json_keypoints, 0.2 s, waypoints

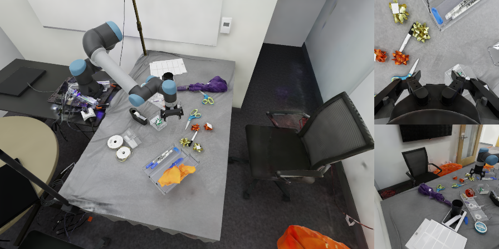R 726 -199 110, 0 0 -100, -92 -39 0, 85. Camera 978 -942 1078, -12 59 -80, 98 21 0
{"arm": {"points": [726.1, -198.5, 229.7, 774.5, -178.4, 109.7, 678.1, -219.3, 109.7]}}

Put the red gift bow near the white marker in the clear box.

{"arm": {"points": [814.3, -191.4, 210.9, 857.5, -162.6, 90.7, 769.7, -219.6, 91.1]}}
